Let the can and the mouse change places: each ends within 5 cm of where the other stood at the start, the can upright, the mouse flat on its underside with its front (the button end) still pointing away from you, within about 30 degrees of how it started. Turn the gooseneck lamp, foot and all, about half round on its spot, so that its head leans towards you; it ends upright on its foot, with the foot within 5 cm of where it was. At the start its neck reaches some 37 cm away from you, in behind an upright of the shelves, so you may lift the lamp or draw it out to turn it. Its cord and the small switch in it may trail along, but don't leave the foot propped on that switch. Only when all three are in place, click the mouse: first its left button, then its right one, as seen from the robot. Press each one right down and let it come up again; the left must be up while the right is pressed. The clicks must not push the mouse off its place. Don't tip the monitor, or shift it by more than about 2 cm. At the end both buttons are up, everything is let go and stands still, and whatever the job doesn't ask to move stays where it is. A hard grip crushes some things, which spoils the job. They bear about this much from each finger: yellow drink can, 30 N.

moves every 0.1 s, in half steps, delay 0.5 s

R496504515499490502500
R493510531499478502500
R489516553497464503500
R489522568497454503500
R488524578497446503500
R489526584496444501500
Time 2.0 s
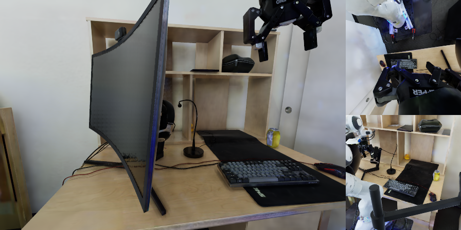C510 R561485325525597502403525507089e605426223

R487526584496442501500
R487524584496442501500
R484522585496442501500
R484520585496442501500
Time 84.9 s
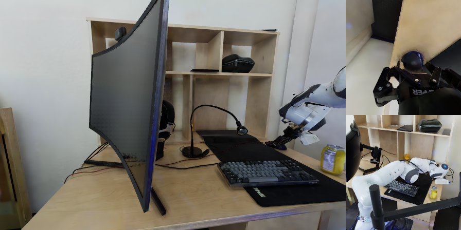C510 R671592465477585547409499458089e639495335

R499460496
R496432499502504501460
R492412500503506503460
R485430502505512505460
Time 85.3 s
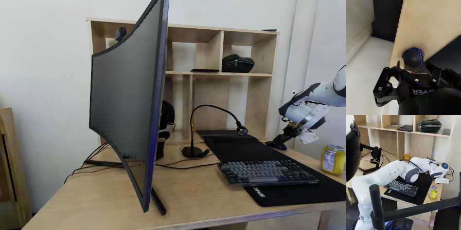C510 R671590466477585547410500457089e638494335

R479454500506516508460
R478480498506520510460
R478496498507520510460
R484502498506518510460
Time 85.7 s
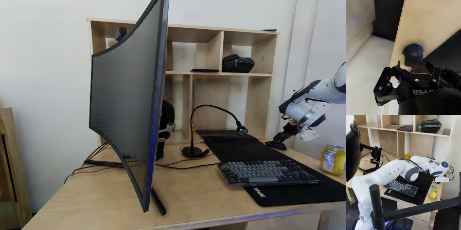C510 R671585467478585548410501456081e638491334

R486498498506518510461
R487494501506518510471
R491492502506516510480
R494492498504512509490
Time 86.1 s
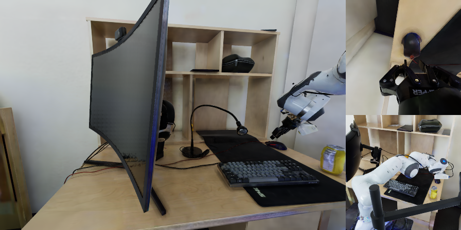C510 R668577469480583553408503460043e637483334

R499494498502510509500
R503494497500508506500
R505496497500508506500
R505496497500508506500
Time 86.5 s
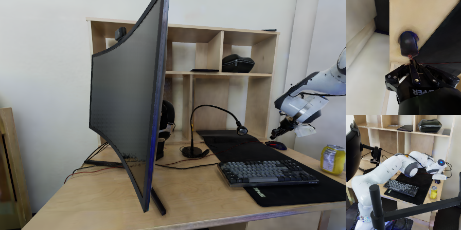C510 R666578470482580557406503465006e637481333

R503496497500506506500
R502498499499504504500
hold
hold
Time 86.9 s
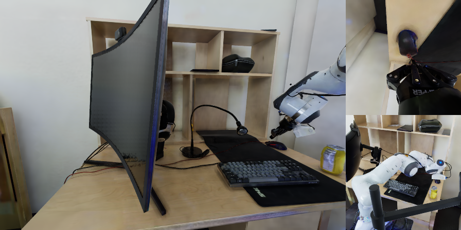C510 R665577470482580558406503467000e636480333

hold
hold
hold
hold
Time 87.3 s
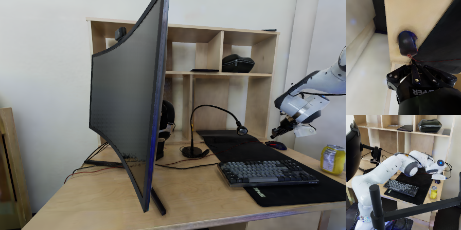C510 R666577469482579558405500470000e637479333

R498506501
R499512502
R503516503
R505520504
R505524504
R507528504
R507528506
R508528508
R510528509
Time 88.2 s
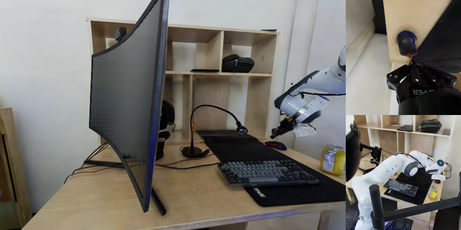C510 R666577469482579558405500470000e637479333

R509526511
R511526513
R512526516
R512526516
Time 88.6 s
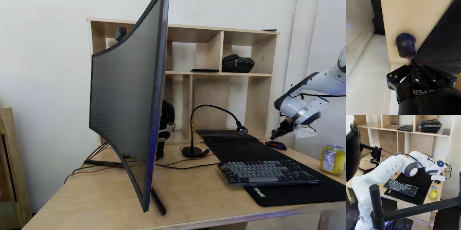C510 R665579468481580557405499470000e637480333

R512530516
R513536514
R513540514
R500500500500500500500
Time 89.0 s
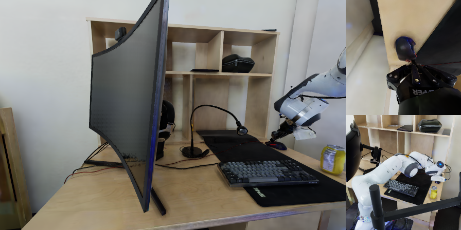C510 R665581468481580557405498470000e637481333

R500500500
hold
hold
R501490498
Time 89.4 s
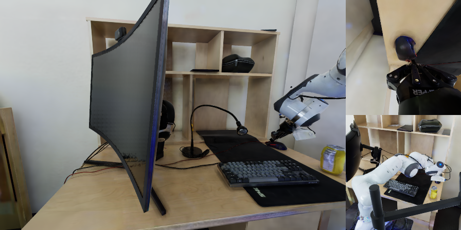C510 R665582468481580557405498470000e637482334

R501476498
R508470502
R513468506
R519478507
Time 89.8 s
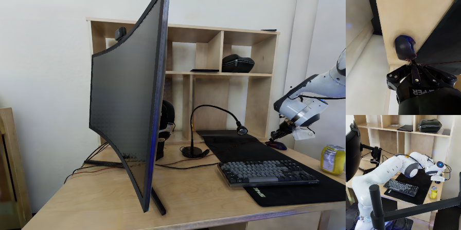C510 R664582469481580557405498470000e637482334

R523490507
R526496510
R527500514
R523502515
R524508517
